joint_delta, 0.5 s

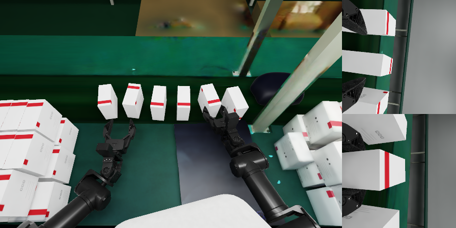R joints -20 -22 28 -70 -28 -1 -2, 655 -185 67, 94 23 -25, 24 -97 0, 59. L joints -9 40 -46 -84 41 -31 30, 553 250 109, 100 -2 -2, -2 -100 8, 83. Camera 152 17 856, 50 0 -87, 1 -100 0

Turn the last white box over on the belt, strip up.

R538472496437490515485529 L500500500500500500500501
